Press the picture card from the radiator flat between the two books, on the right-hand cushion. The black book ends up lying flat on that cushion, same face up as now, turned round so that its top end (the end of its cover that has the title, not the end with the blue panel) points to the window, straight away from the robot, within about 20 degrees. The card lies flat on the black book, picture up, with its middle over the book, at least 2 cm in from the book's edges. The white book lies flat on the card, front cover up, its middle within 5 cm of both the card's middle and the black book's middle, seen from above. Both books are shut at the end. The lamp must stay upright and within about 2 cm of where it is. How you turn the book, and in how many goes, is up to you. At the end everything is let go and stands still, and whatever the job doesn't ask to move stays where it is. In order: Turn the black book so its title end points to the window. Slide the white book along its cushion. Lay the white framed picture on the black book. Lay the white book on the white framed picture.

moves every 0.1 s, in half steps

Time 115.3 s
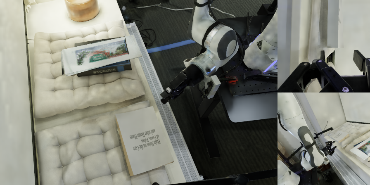C562 R520666333421512440491401492052e574538392

R480512461494486504500
R473514455494486504500
R468514458496490502500
R464512460498492502500
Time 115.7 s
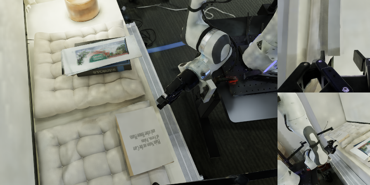C562 R516668327424510436493400493052e571541391

R464508460498494500500e482520501
R462504460e484518503
R460502462
R456502468
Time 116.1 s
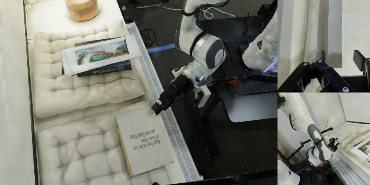C562 R511668321425509434494400493052e569543390

R467504482
R480506493
R490506501
R494506502
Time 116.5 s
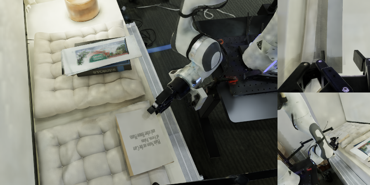C562 R508668319425509434494400493052e568543389

R496506502
R496506502
R496506502
R496504502
R496504502
R498504504
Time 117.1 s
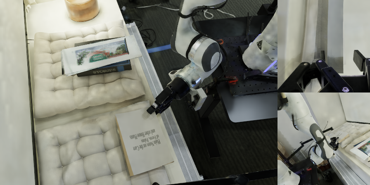C562 R508668319425509434494400494052e568544390

R498504504
R498504504
R498502504
R498502502
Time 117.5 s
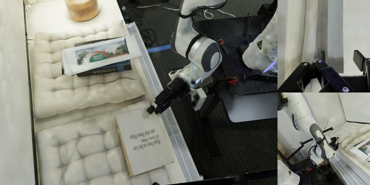C562 R508668319425509434493400494052e568544390

hold
hold
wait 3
R500502502500500500460
R500502502500500500460
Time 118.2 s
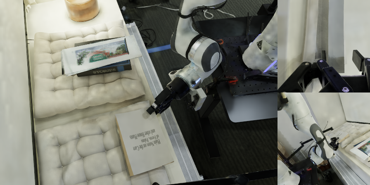C562 R508668319425509434493400494049e568544390

R498500502500500500460
R496492498500500504462
R496488498500500504468
R498490498500500504468
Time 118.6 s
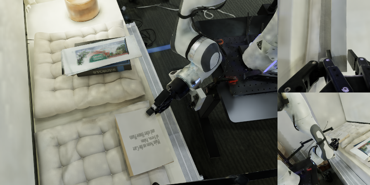C562 R508669319425510435492400494031e567545390

R498490498500500504468
R498490498
R500490498
R500490498
R500490498
R500490498
R500492498
R500472500496498508490
R500452504491498513490
R499426516491498513490
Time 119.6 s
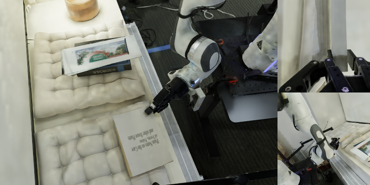C562 R506667319424506435495400496028e568544391

R500406530491498511471
R487390557492500508473
R477376579492504506473
R470374598494504502473
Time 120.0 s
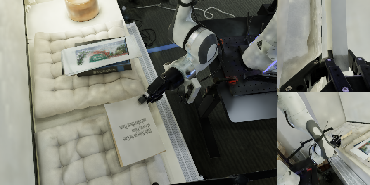C562 R500658325422501437500400498027e572539393

R466380606496504500490
R469398616498502498490
R471416622498502498490
R475442628496502496490
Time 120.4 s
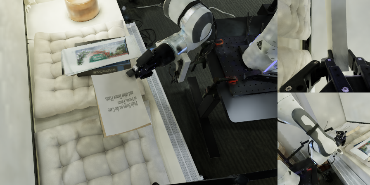C562 R490643346419500441501400498027e584530397

R476464632496502496490
R472478632496502496490
R465486630
R461488628496502498490
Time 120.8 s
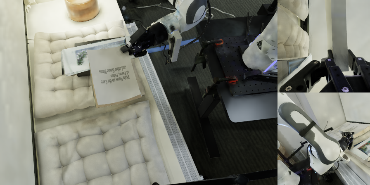C562 R484640369417500445501400498027e587529402

R457492627
R455498625494500496490
R455502625494500496490
R453502627494500496490
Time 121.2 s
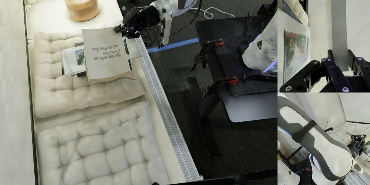C562 R477639391415501448501400497027e586531409

R451504627494500496490
R458522605494500498490
R467540582494498498490
R480562539492496498490
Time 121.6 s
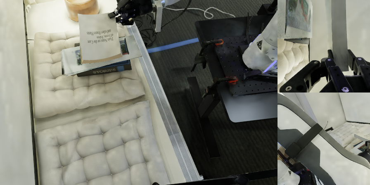C562 R471641408413501451501400496027e583535414

R490574509492494498490
R497554490490492501490
R501528486492492502490
R503506486494492504490
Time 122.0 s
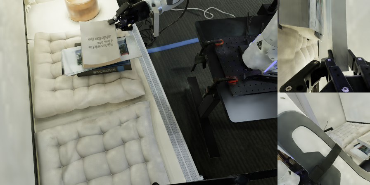C562 R469652411413503451497400498027e577542418

R505490488496494504490
R507484488496494506490
R509486485496494504490
R509488489496494504490
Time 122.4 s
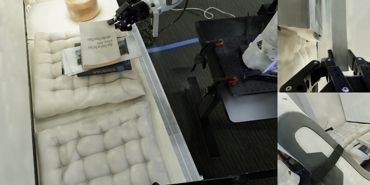C562 R469651410414502449499400499027e576543418

R510492493
R508496498
R506500502
R504502500
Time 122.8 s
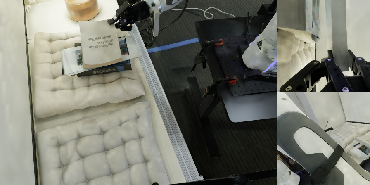C562 R470650409415500448500400499027e576543419

R504502498
R504502498
hold
hold
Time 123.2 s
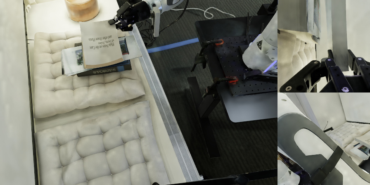C562 R470650409415500448500400500027e576543419

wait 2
R498506496
R496514492
R496524492
R496530494
R494534494
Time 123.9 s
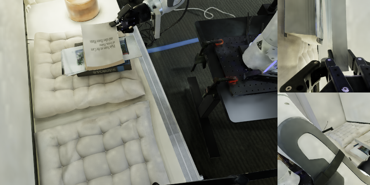C562 R471652408415500448499400501027e576544419

R490534499
R486526501
R484516503
R484510503504502504490
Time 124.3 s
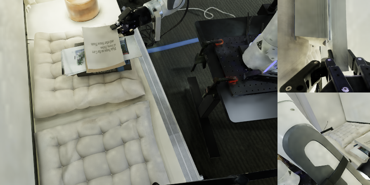C562 R471656408415500447499400502027e574546420

R486510503506502504490
R486510503506502502490
R486510503504502502490
R486508503
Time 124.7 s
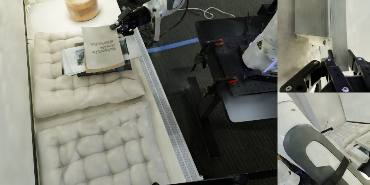C562 R471656408415500447499400501027e574546420

R490508503
R492508500
R496508500
R498506500
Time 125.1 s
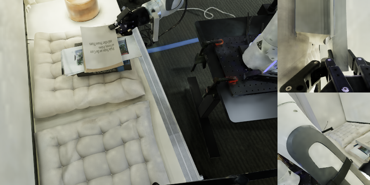C562 R470656408415499448500400501027e573547420

R500506500
R502506500
R502506500
R502506500
R502506500
R502506500
R502506500
R502506500
R502504500
R502504500502500498525
R504504500502500498525
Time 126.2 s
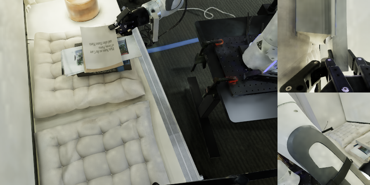C562 R469656408415499448500400501027e573547420

R504504502502500498525
R504494500498500502517
R516490507498500504506
R529492516
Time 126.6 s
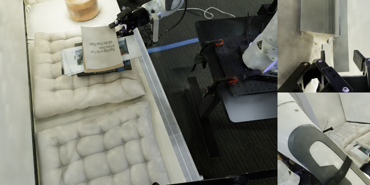C562 R469658408414502448499400499052e573547420

R543490524
R556488531
R572478538496504502500
R582462539496508504500
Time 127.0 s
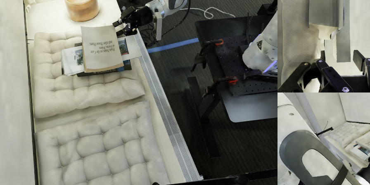C562 R473660412414503450497400498051e574547421

R588442537496512506500
R590426535496516506500
R569430522496512506500
R549440509496508506500
